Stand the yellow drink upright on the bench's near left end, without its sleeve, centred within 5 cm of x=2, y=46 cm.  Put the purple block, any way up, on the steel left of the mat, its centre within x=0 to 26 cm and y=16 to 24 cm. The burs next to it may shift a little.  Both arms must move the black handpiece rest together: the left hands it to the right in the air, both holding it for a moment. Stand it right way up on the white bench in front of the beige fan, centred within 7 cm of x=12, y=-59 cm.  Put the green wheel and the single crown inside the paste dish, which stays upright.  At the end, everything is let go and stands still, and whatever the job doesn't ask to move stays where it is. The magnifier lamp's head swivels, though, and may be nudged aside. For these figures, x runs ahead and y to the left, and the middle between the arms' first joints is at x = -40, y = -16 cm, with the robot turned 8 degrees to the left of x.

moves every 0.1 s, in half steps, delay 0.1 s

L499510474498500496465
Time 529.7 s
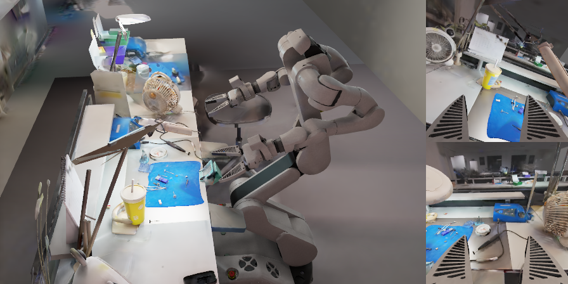C535 R491767703409539489488502599119e654722702 L503763576406534489477464590119e664724610

L500520450497500492465
L495518441497502492483e480548447
L491518441497502492500e480548429
L491524441495502489500
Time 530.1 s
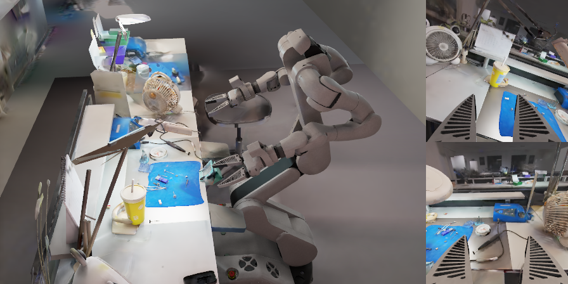C535 R491767703409539489488502599119e654722702 L504767565409539488474468591083e662730605

L492514467499502494500
L492514465499502494500e486520444
L496522445497502492500e484518428
L495528435495502487500
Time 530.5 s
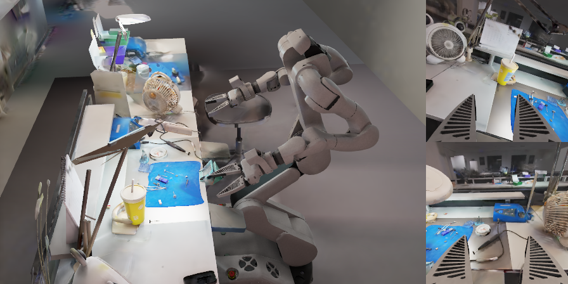C535 R491767703409539489488502599119e654722702 L504771555411544488473471592083e658736595

L494516463497502494500
L492514463497502494500
L496522445497502492500
L495526435497502490500e474508431
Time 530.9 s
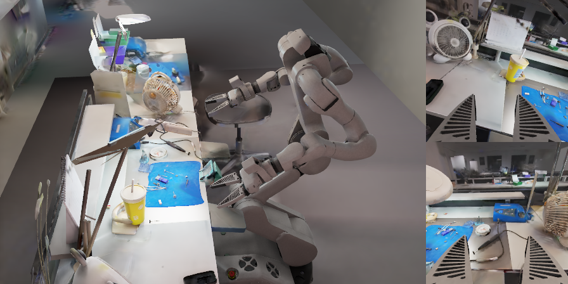C535 R491767703409539489488502599119e654722702 L504776544414550487472476593083e654739585

L494514465499502494500e487498450
L496516459497502492500
L498524443495502489500
L495526433495502489500
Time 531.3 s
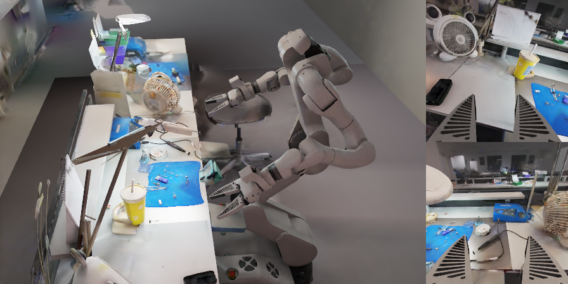C535 R491767703409539489488502599119e654722702 L504780534417555486471479593083e650740574

L496514461497502494500
L496516459497502492500e491480451
L498524443497502490500e487472438
L500526428495500487500
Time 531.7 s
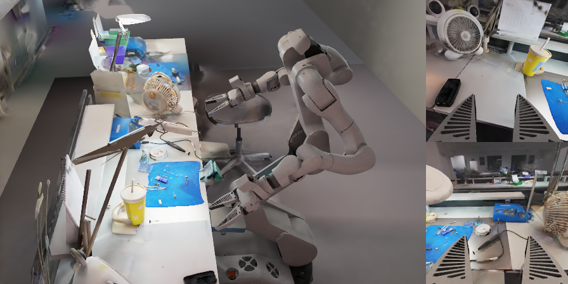C535 R491767703409539489488502599119e654722702 L503784524421559486471483594083e646739565

L496512459497500494500
L496514463497502494500
L498524445497502490500e486464446
L498526429495502487500e479456435
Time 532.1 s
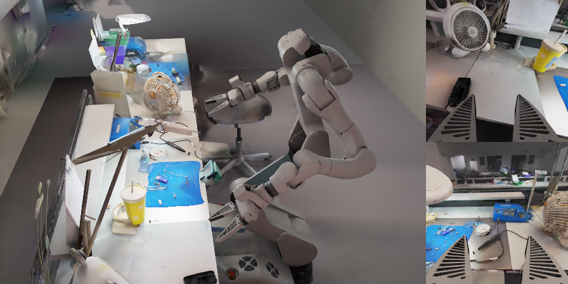C535 R491767703409539489488502599119e654722702 L503788513425564485470487595083e643735556

L497514457497502494500
L497514457497502494500
L499524441495500489500
L497524433495500489500
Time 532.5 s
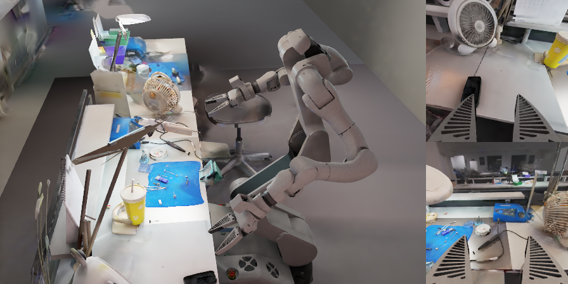C535 R491767703409539489488502599119e654722702 L503792503429568484470491595083e639729547

L497514457497502494500e484468466
L496510463496502496500e485468470
L499514470497502494500
L499514472499500494500
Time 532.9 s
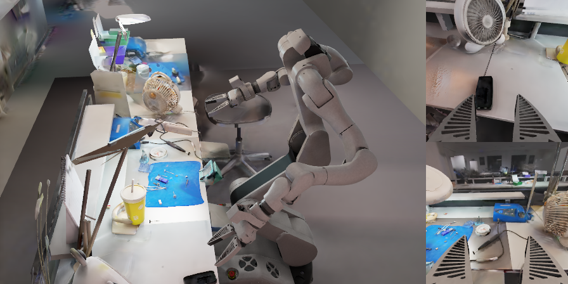C535 R491767703409539489488502599119e654722702 L503795493432571483470495595083e635724540

L499510474498500496500
L498508478498500496500
L498506482
L498504486498502498500
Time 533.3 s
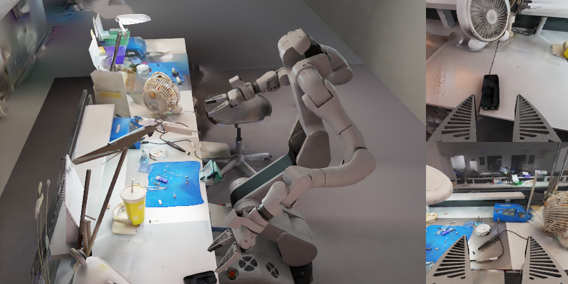C535 R491767703409539489488502599119e654722702 L503797489434573482470496595083e633722537

L498504486
L497504488498500498500
L499506488
L501506488e495486491
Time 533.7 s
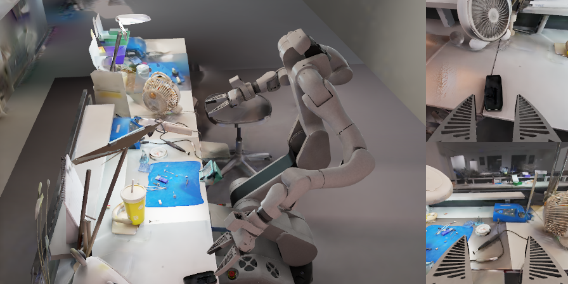C535 R491767703409539489488502599119e654722702 L503798486435574482470497595083e631720536

L501504490498500498500e497486492
hold
hold
L502504502
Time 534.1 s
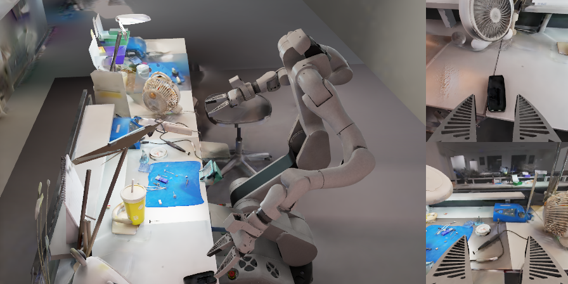C535 R491767703409539489488502599119e654722702 L503798485436574481470499595083e630719535

L502504502
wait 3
L492518499
L484536496
L477532489
L479524486
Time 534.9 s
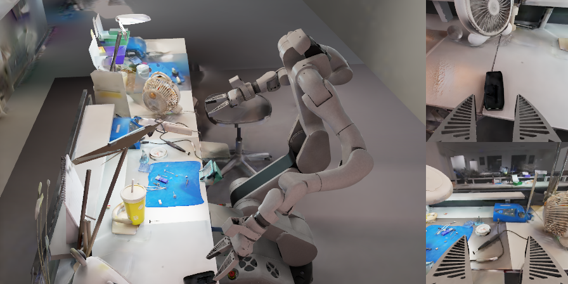C535 R491767703409539489488502599119e654722702 L502804486437575482470497595083e628720535

L483518488498498502500
L485514488
L487510489
L489506491
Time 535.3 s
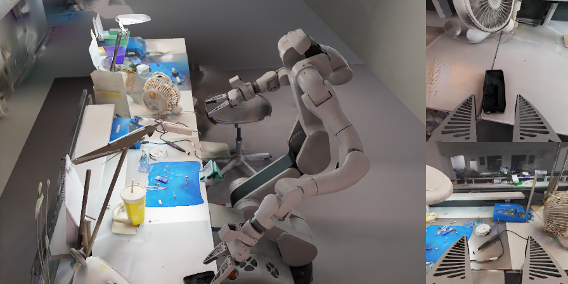C535 R491767703409539489488502599119e654722702 L499810485437575482470497595083e625721534

L491502493
L493502493
L495504493
L495506493
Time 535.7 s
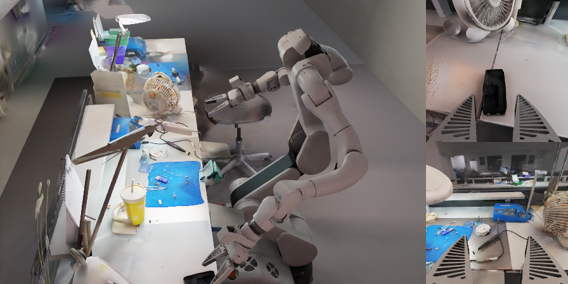C535 R491767703409539489488502599119e654722702 L498811484437575482470497595083e624722534

L495506493
L495502493
L494498495
L496496498
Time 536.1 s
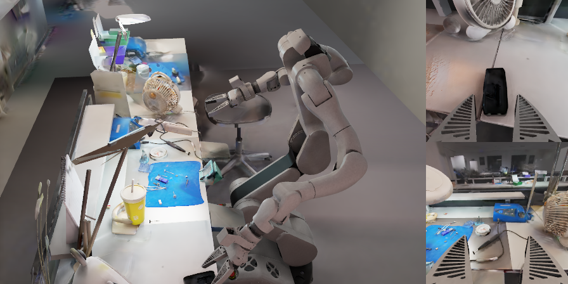C535 R491767703409539489488502599119e654722702 L498813484437575481469498595083e624723534

L496496498
L496496498
L496496498
L496496500
hold
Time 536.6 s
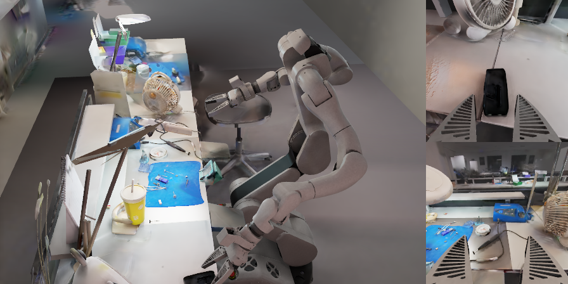C535 R491767703409539489488502599119e654722702 L498813484436575481469498595083e624723534

hold
hold
R500500500500500500462 L500500500500498500462
R500500500500500500462 L500500500500498500462
R500500500500500500482 L502502498500500500481
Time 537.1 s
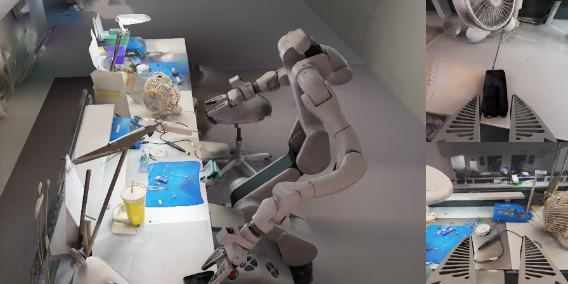C535 R491767703409539489488502599088e654722702 L497812484436574481469498595057e624723534

R500500500500500500505
hold
hold
L502502498500498500506
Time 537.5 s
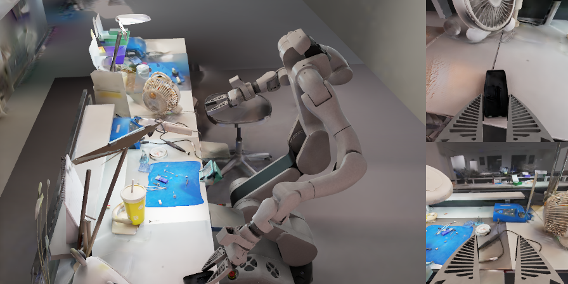C535 R491767703409539489488502599081e654722702 L497812484436574481469498595050e624723534

hold
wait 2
R501502490502492498500 L504480502
R500504478504484496500 L506460505
R500502466504478496500 L501448530500508500500
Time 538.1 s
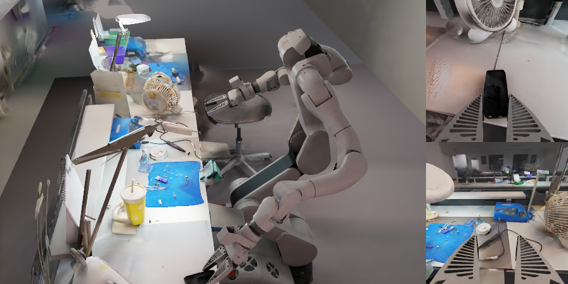C535 R492768702410540486485501599081e654723704 L498810483436574480468498595050e625722534

R500502462504474496500 L502450551500516500500
R500502468504478496500 L500458552500516500500
R499502470504480498500 L501476561500520500500
R500500466506478499500 L500486574502526500500
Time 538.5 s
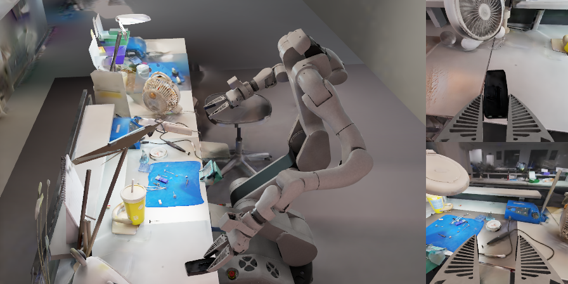C535 R492769695414543474470498595081e651728711 L498801491435574486477499597050e628718534

R500504468506478497500e472532555 L500490572500526500500
R500504468504476496500e465534558 L498490570498526500500
R500502464504476496500 L498488574498528502500
R502506468507478495500 L498488570498528502500
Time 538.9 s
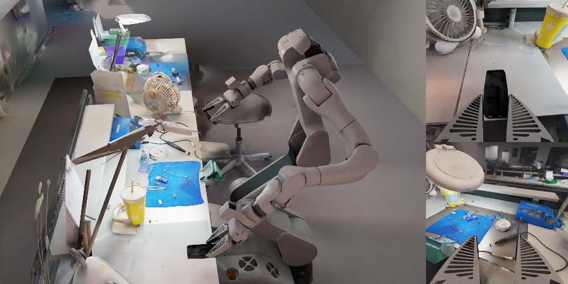C535 R492770689420546462455495589081e645734721 L499800506434575498495498600050e631714533

R500504468506478497500 L498488570500528500500
R500500466506476497500 L498486572500528500500
R499504470504478496500 L496486572498526502500
R499504470504478496500 L498488572498528502500
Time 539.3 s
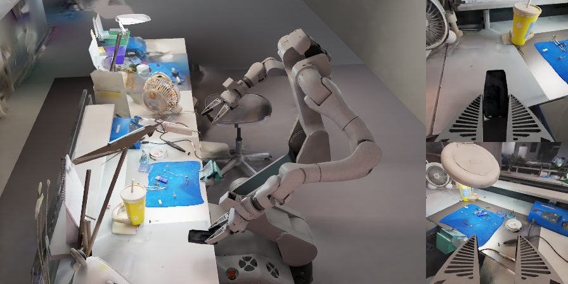C535 R493771683428550453442493581081e636740730 L499798520435575511514498599050e632709532

R499504470506476497500 L498488576500528502500
R499504472506478497500e439516558 L498490572500526502500
R499504472506478497500e437510555 L498490574500528500500
R499506472506478497500 L497490578500530500500
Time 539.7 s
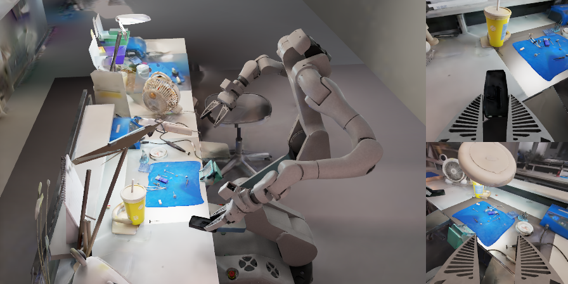C535 R493772676437554444430493571081e625744740 L499796534437575522531498595050e631706531

R499504474506478497500 L498488576498528502500e485492492
R499504472506478497500 L499490576498528502500e485494492
R501504470506476497500 L497488578500528502500
R501504472506478497500 L496486574500528502500
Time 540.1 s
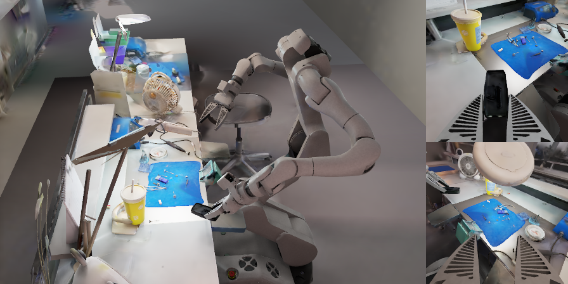C535 R494773671448558437420492559081e612746748 L499795549443575534549498587050e627703529

R499504472506478497500 L496486574500528502500
R499504470506476497500 L495486578500528502500
R499504474506478497500 L496486574500528502500
R499504474506478497500 L498486574500528502500
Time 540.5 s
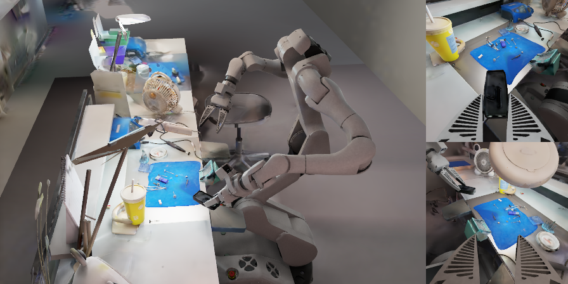C535 R494774664460562432411492545081e598745755 L499794563450575544564498577050e622701526

R499504474506478497500 L498486576500530502500
R495500475506478499500 L496486574500528502500
R495500475506478499500 L494484574498528502500
R495498473506478499500 L498484576500528502500
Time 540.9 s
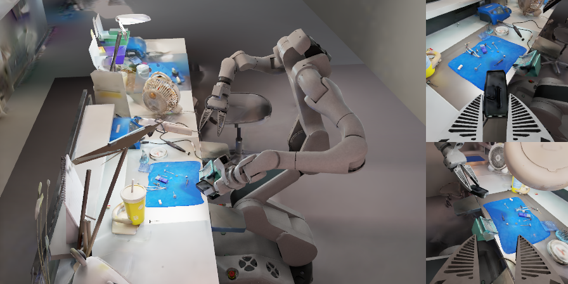C535 R496776659473566430405493530081e584743759 L499793577459575552577498564050e613698524

R493496473506478499500 L497482578502528502500e452500495
R491494475506478499500 L498482576502528502500e450502496
R491494475506478499500 L484474571499528506500
R489494477506478501500 L486474571499528506500
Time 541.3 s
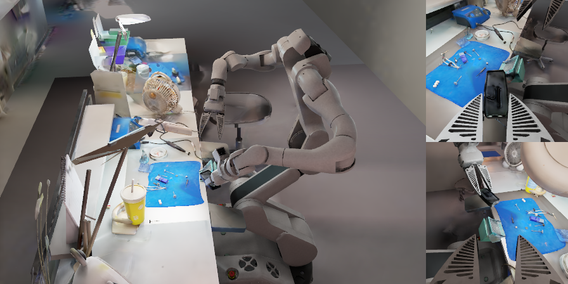C535 R497778653487569429401496514081e569740761 L500792593471575559588496548050e603696523

R487494472506478501500 L488476569500528504500
R485494470506478501500 L488478569498528504500e430486500
R481490472504480502500 L471466557497524510500e452536497
R482498460504480502500 L466456573499528512500e458584499
